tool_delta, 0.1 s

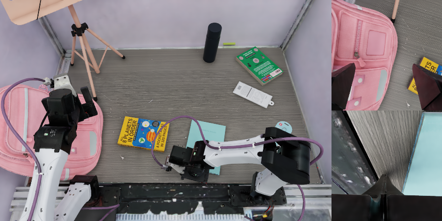R 116 950 238, -4 100 1, 22 0 98, 0. L -326 725 425, -25 54 81, 95 -2 31, 86. Camera 967, -2 87 49, 100 2 0

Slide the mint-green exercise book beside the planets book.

R500501500500500500500 L500500500
